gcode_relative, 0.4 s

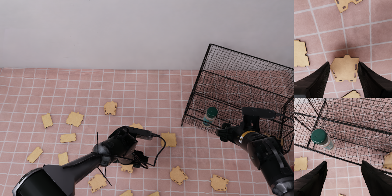R 318 -270 163, 53 0 -85, -10 -99 -7, 61. L 253 71 32, 1 1 -100, -21 -98 -1, 51. Camera 18 8 939, 47 0 -88, 0 -100 1

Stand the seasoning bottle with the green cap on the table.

T1 G91 G1 X40.2 Y34.9 Z1.4 A-1.7 B4.9 C1.8 S60.0
T2 G91 G1 X0.3 Y0.8 Z0.3 A0.3 B0.0 C-0.3 S39.6
